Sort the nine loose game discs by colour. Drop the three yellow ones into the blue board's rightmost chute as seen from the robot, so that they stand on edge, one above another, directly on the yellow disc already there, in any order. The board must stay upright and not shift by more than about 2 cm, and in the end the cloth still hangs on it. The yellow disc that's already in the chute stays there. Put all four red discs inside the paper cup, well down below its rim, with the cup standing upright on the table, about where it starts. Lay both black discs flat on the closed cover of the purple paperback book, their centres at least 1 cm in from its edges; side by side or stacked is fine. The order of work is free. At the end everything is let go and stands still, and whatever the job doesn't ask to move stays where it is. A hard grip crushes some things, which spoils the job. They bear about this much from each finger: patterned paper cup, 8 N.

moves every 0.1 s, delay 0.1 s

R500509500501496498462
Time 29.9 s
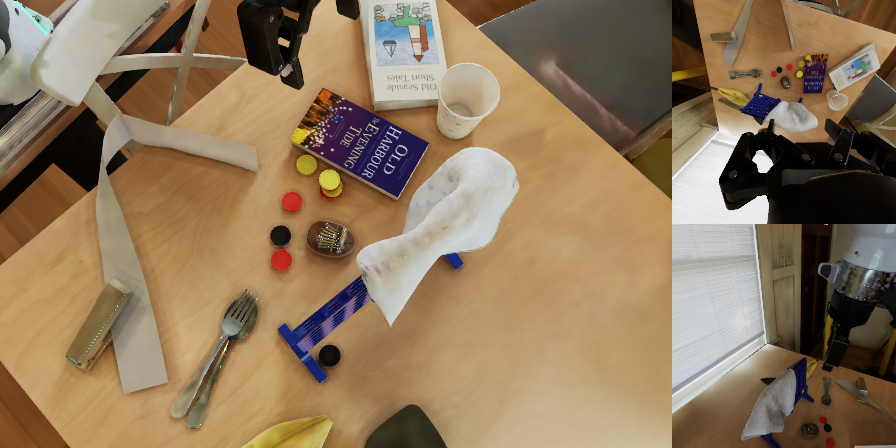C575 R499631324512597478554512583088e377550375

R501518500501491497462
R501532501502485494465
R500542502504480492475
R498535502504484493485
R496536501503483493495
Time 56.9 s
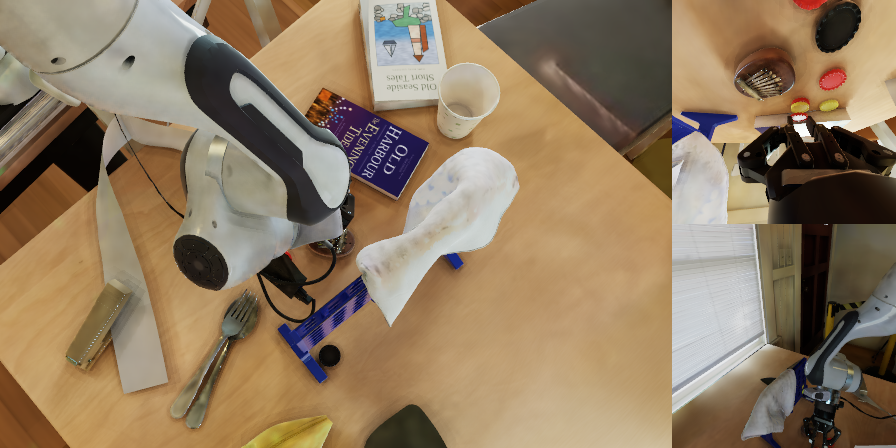C575 R504726329541576551423498564030e427578334

R531444534485511517490
R530455535486511516490
R527467531488510514490
R522477524490510513490
R524483516490510513490
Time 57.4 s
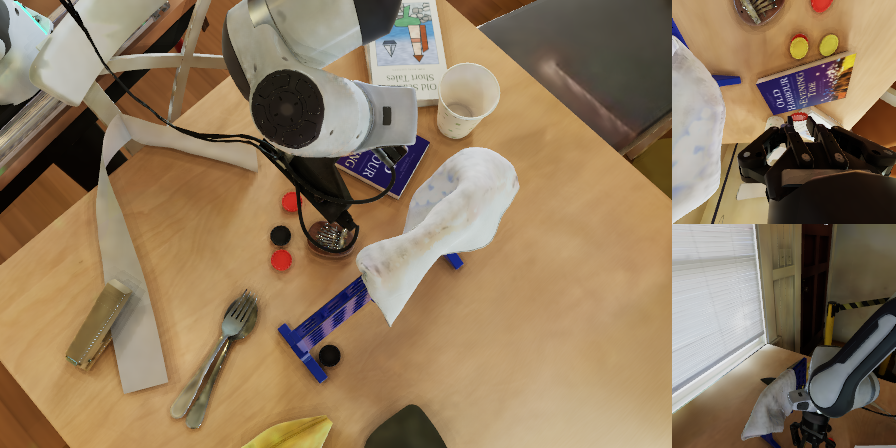C575 R518708343529590532432496573030e425568353

R530484512490510512490
R534485510490510511490
R538487510491510512490
R541490509491509513490
R542494506491509514490
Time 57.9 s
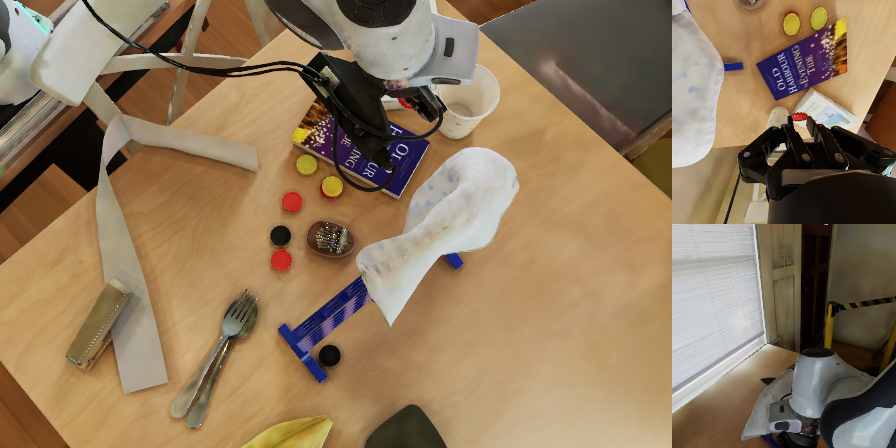C575 R529701350519597517441497581030e427568363

R546498504490509514490
R548500503490509515490
R545503500490508513490e539541513
R538518498491507511490e539544509
R531532496493506509490
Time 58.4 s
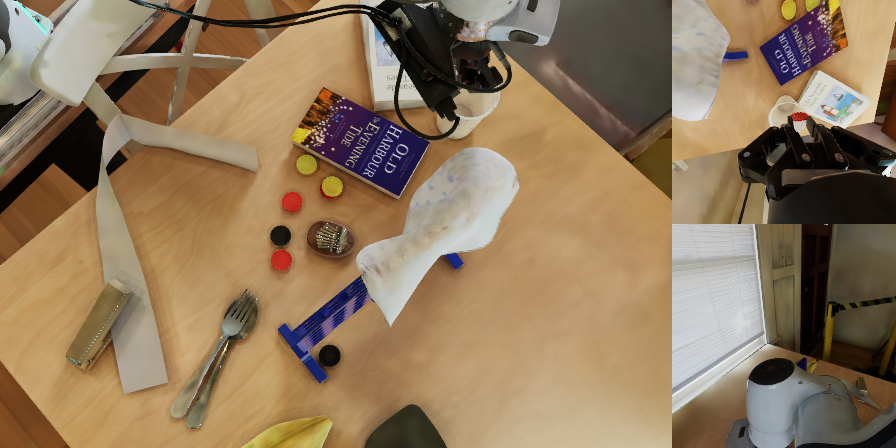C575 R544697355507600505450499586030e436576370

R520545494495504507490
R512551494497502506490
R507544494498501505490
R505534495498501503490
R506520495
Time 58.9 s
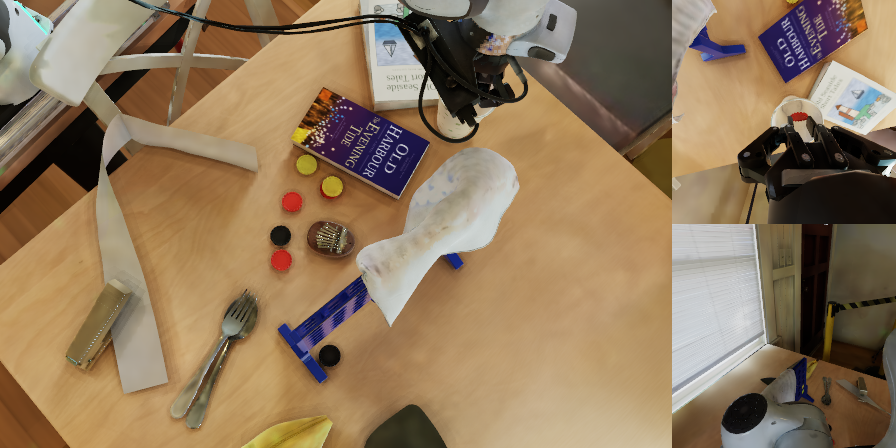C575 R549711355500600501453500588030e445587372

R506509496
R506503496500500500514
R505501496500500500509
R504502496500500500509
R502503496500500501508
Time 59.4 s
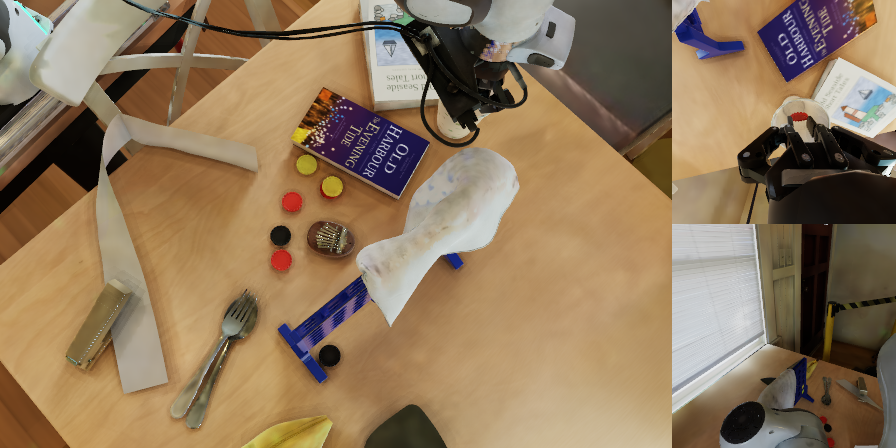C575 R550714355500600500453500588035e447590372

R502503496
R501503497
R500502499
hold
R498499501
